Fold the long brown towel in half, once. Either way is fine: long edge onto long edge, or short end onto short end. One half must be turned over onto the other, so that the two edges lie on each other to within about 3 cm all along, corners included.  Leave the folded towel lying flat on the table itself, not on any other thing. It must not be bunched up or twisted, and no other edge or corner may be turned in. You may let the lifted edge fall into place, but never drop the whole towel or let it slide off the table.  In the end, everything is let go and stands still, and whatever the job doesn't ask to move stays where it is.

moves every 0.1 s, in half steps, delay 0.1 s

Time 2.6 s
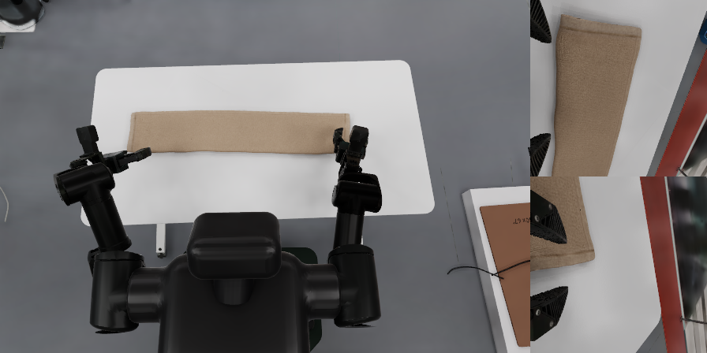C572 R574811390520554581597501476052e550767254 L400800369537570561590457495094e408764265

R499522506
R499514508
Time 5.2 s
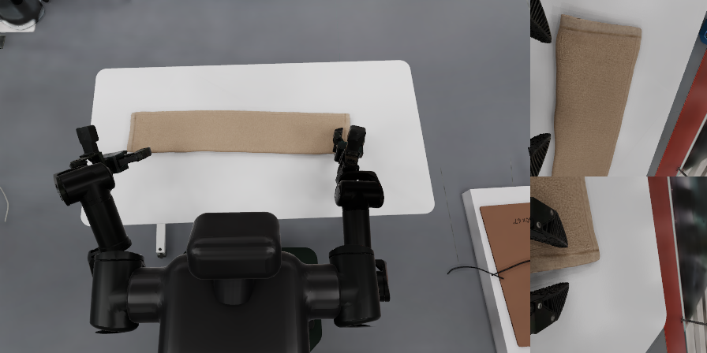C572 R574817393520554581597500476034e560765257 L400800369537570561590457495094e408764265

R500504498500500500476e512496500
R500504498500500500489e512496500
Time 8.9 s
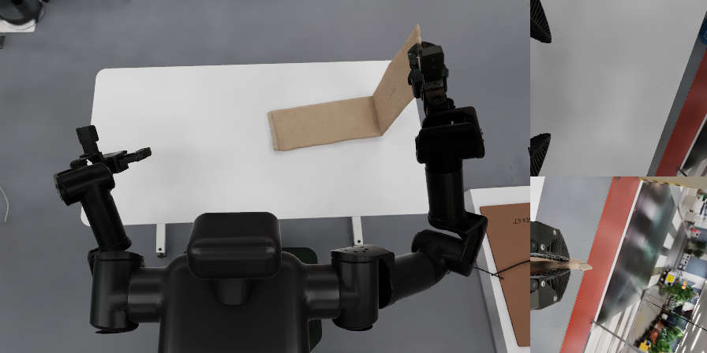C572 R602719410511530595593462502009e601731276 L400800369537570561590457495094e408764265

R430526493500498482492
R432528493500498482492
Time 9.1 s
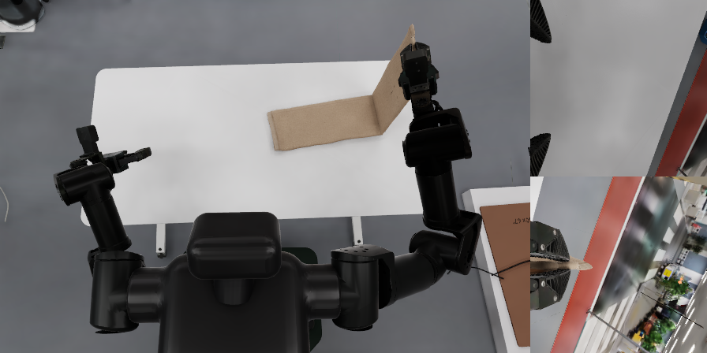C572 R596720409513528595590455501009e600732276 L400800369537570561590457495094e408764265

R431528491503500480492
R425532490501500480492
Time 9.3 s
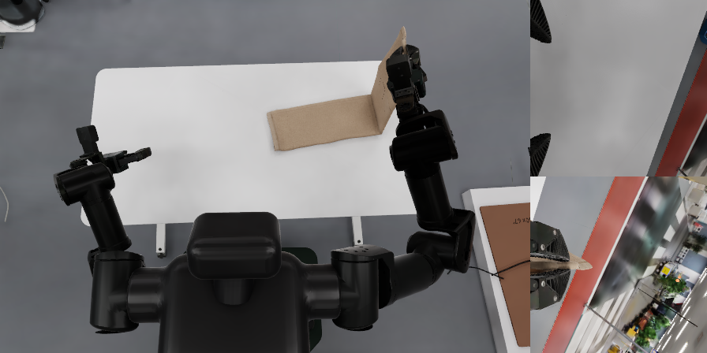C572 R590721408516526595586449499009e599734276 L400800369537570561590457495094e408764265

R426536492500498482492
R424534492500498482492
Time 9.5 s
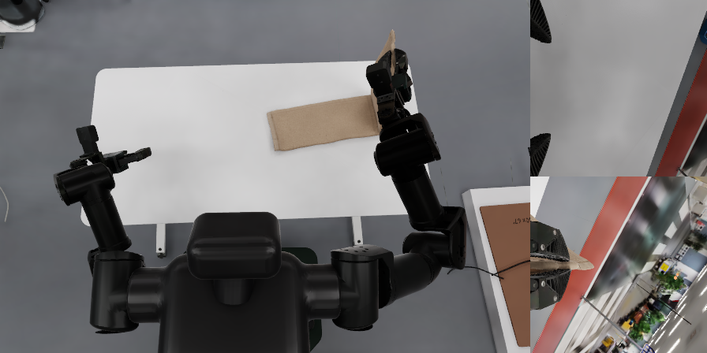C572 R583724407518524595582443498009e597736277 L400800369537570561590457495094e408764265

R426534492500498482492
R448524495499498490492
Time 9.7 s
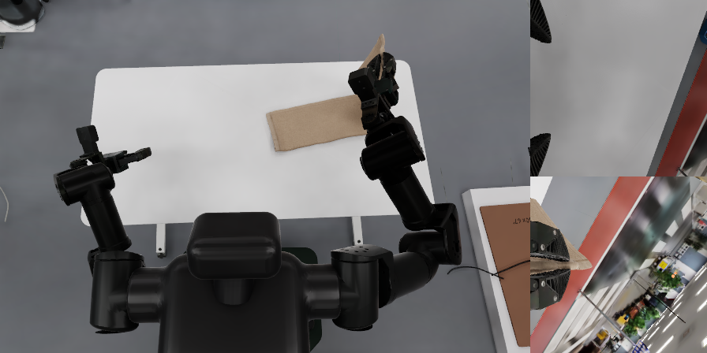C572 R577727406520521596578437498009e595737278 L400800369537570561590457495094e408764265

R454526496501498492492
R446532493502500488492
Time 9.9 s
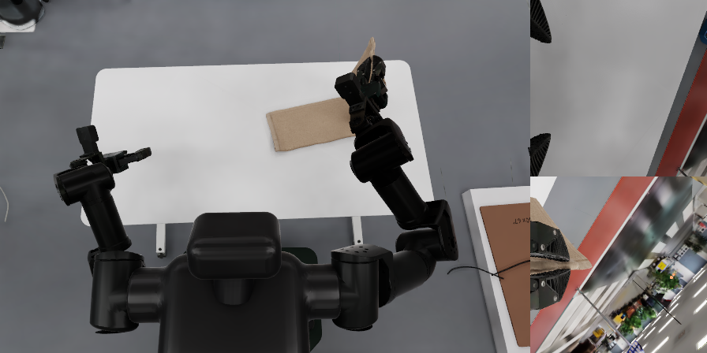C572 R572729406521520596576434497009e594739279 L400800369537570561590457495094e408764265

R429546490500498488492
R452530495499498492492
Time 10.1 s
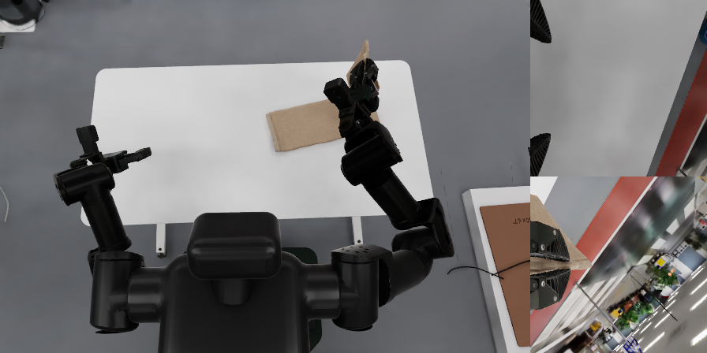C572 R567732405522518596572431496009e592740280 L400800369537570561590457495094e408764265

R454532496499498494492
R450538493501500490492
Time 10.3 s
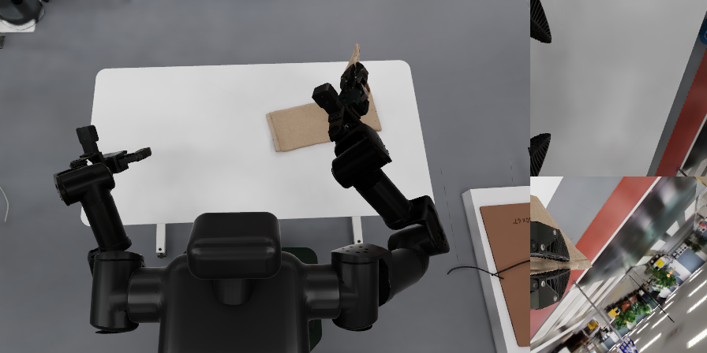C572 R563735404522518596571430497009e590741281 L400800369537570561590457495094e408764265

R435554491499496490492
R458536494499498494492
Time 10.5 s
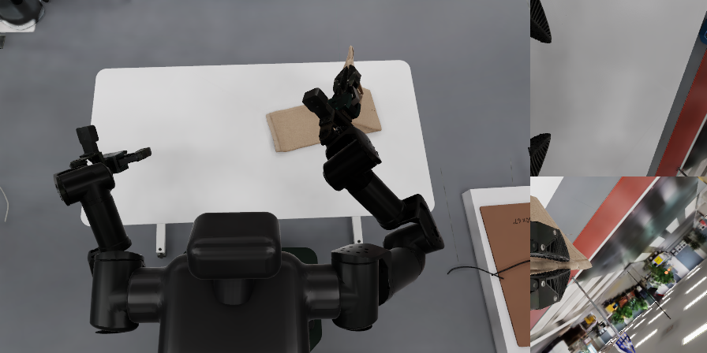C572 R557738404523516596568426496009e587743282 L400800369537570561590457495094e408764265

R460536495499498496492
R454544494499498492492
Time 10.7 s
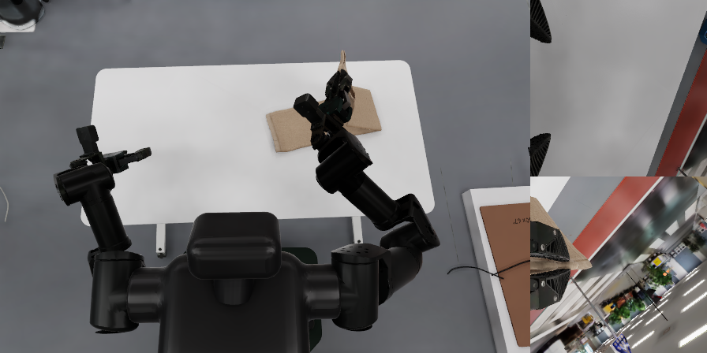C572 R553741403523515596566425496009e585745282 L400800369537570561590457495094e408764265

R441560492497496492492
R462538495
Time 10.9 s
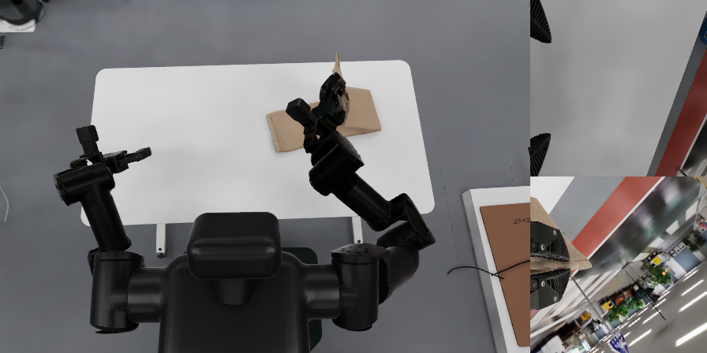C572 R548746402523514596564423497009e583746282 L400800369537570561590457495094e408764265

R462538495499498496492
R456544494501498492492
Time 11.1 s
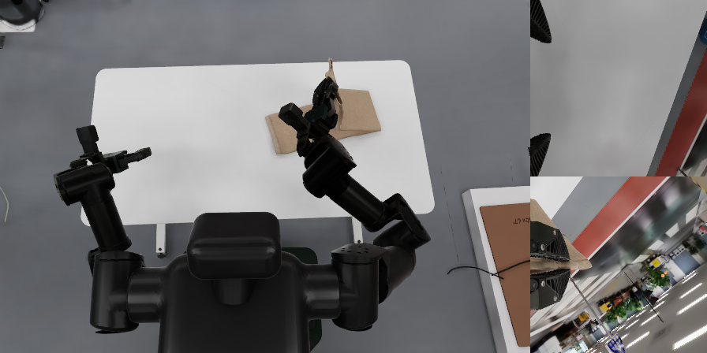C572 R545749402522514596562422497009e581748283 L400800369537570561590457495094e408764265

R441562492497494492492
R464540495
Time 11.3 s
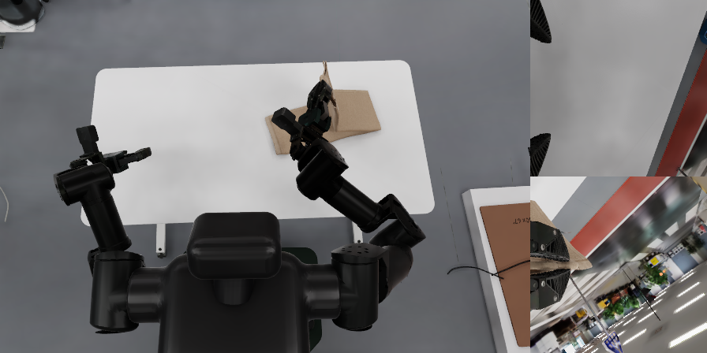C572 R540754401522513597560420497009e579749283 L400800369537570561590457495094e408764265

R464538495499498496492
R458546494501498494492
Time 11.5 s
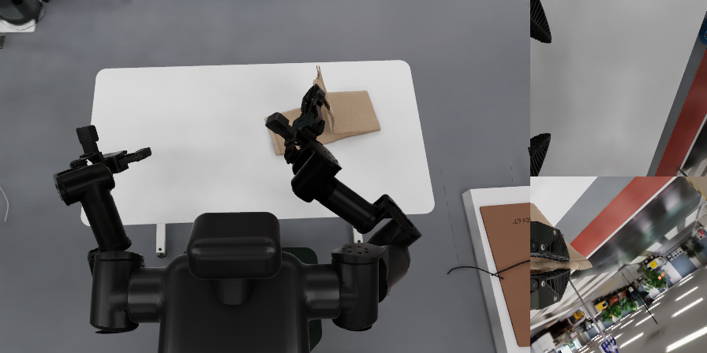C572 R537757401521514597559419499009e578750283 L400800369537570561590457495094e408764265

R443564490497494492492
R467540493497496494492
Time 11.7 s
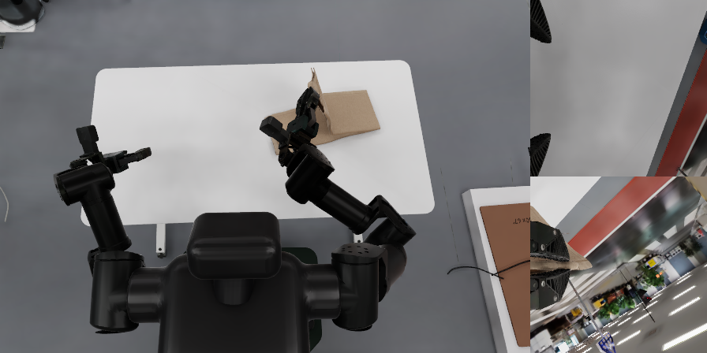C572 R534760401521512597557418498009e575751283 L400800369537570561590457495094e408764265

R467540493497498495492
R458548494499498494492
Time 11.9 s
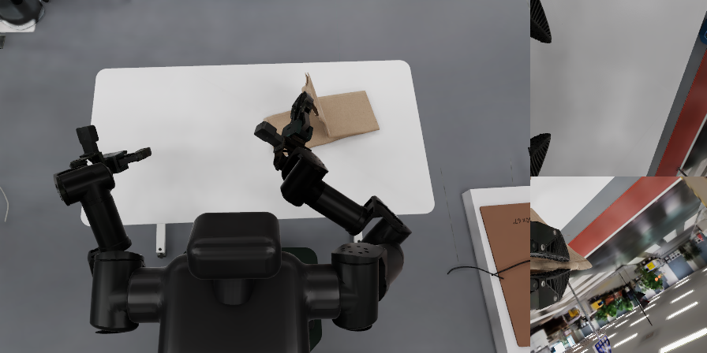C572 R530766400520512597555416500009e573753283 L400800369537570561590457495094e408764265

R445564490495494491492
R467540493497496495492
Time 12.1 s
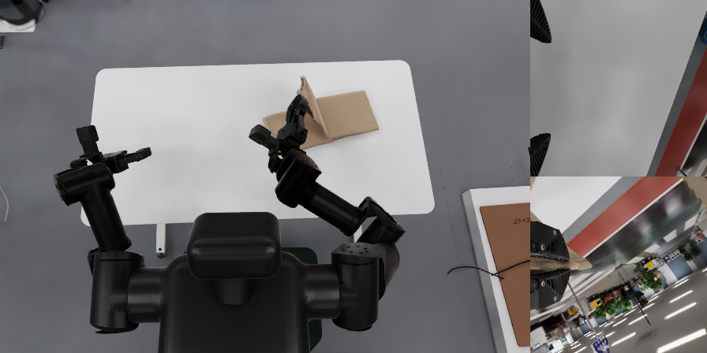C572 R525771399519513597553415501009e570754284 L400800369537570561590457495094e408764265

R468536496499496496492
R460550495497496492492
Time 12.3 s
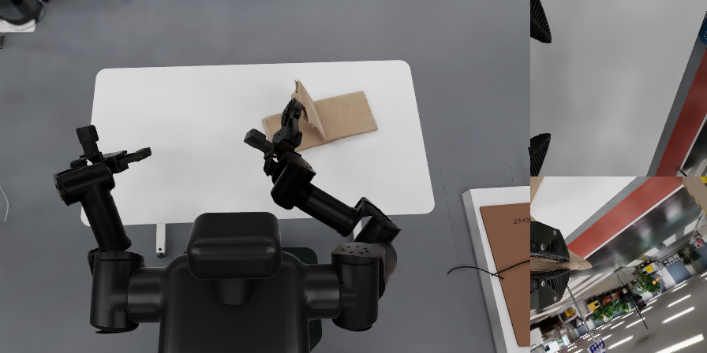C572 R522774399518513598551414502009e568755284 L400800369537570561590457495094e408764265

R453560490495496491492
R467538493
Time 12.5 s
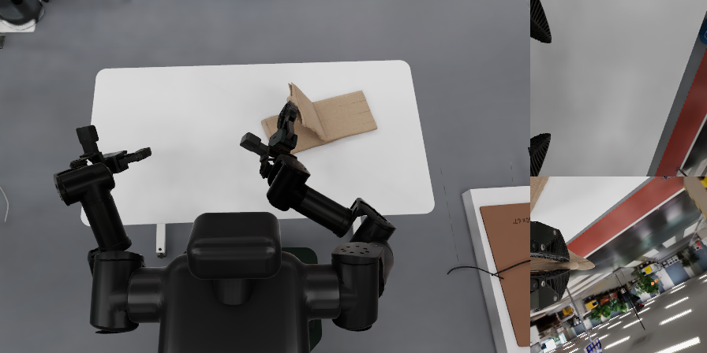C572 R519778399518513598549413503009e566755284 L400800369537570561590457495094e408764265

R475534495497498495492
R476534495497498495492
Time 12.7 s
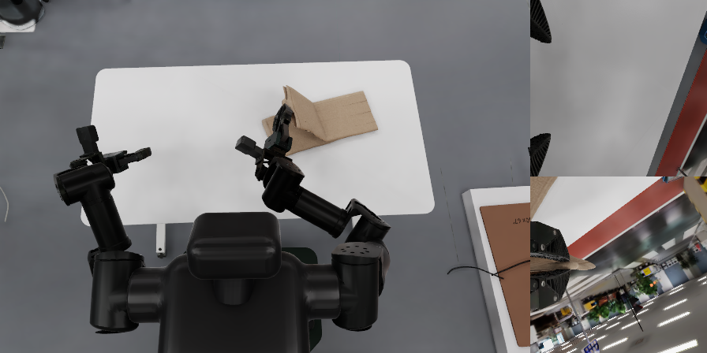C572 R515782398517513598548412504009e563756284 L400800369537570561590457495094e408764265

R475532495497498495492
R480526495
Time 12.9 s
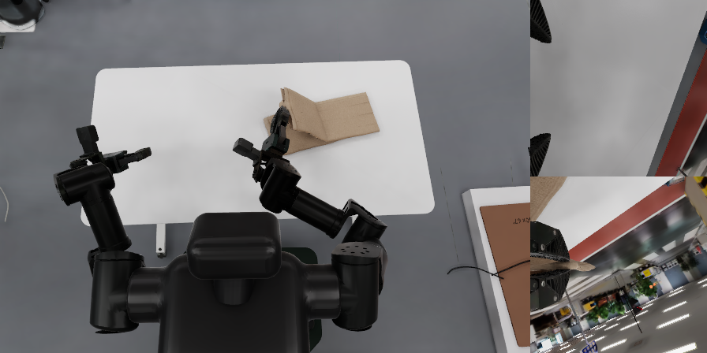C572 R513785398517514598546411505009e561757285 L400800369537570561590457495094e408764265

R482522496498498498492
R486518496
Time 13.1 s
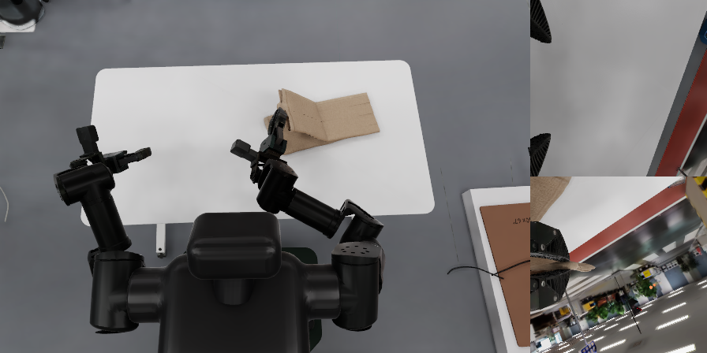C572 R511787397516514598546411505009e559757285 L400800369537570561590457495094e408764265

R488516496499498496492
R488516496
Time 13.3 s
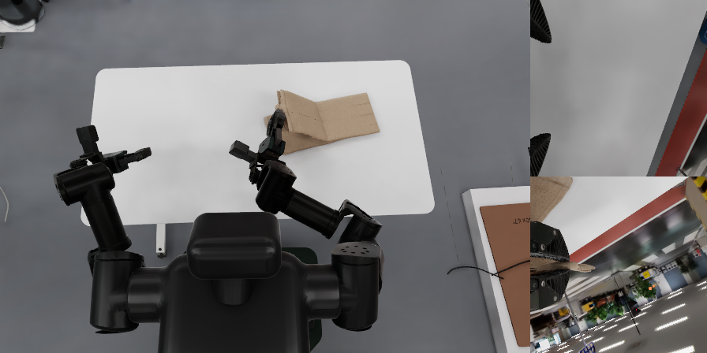C572 R510789397516514598545411506009e558758285 L400800369537570561590457495094e408764265

R488516496
R488516496
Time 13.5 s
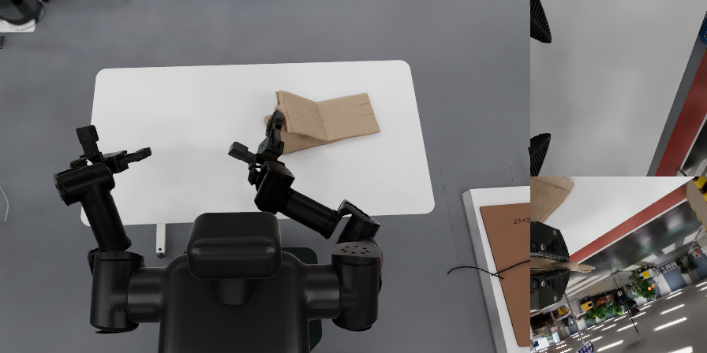C572 R510790397516514598544410506009e558758285 L400800369537570561590457495094e408764265

R490512497
R494508497
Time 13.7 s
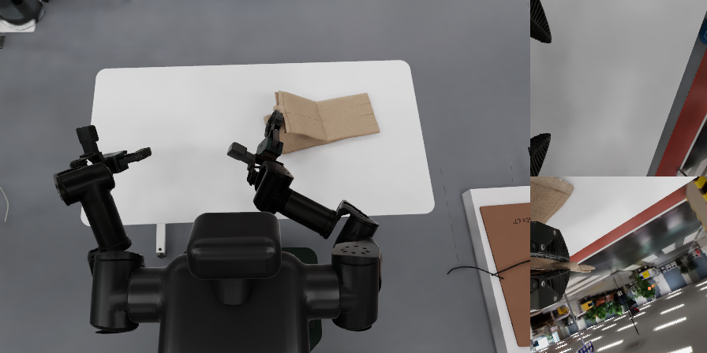C572 R509791397516514598544410506009e557758285 L400800369537570561590457495094e408764265

R497506495
R497504495
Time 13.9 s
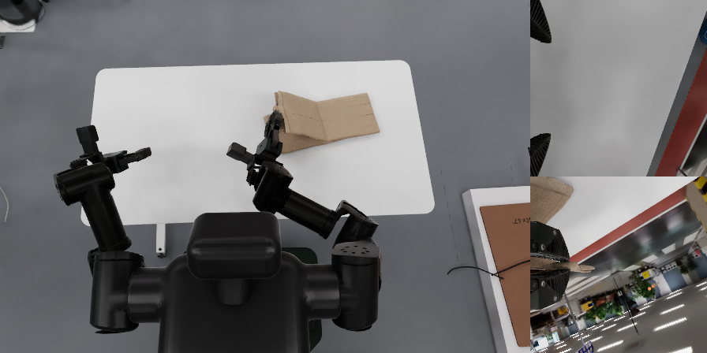C572 R509791397516514598544410506009e556758285 L400800369537570561590457495094e408764265

R497504495
R496506497
R498504498
hold
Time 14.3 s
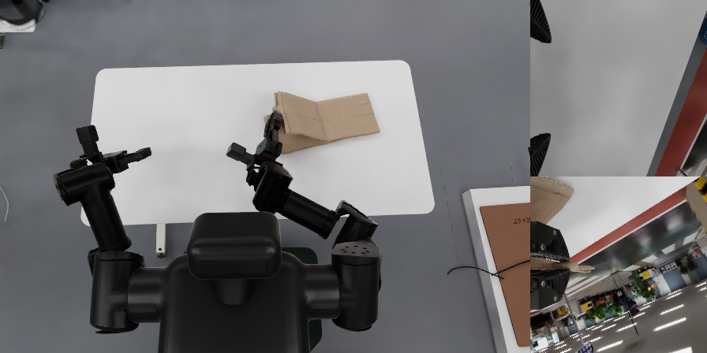C572 R508791397516514598544410506009e556758285 L400800369537570561590457495094e408764265

hold
hold
R498500498498500498540
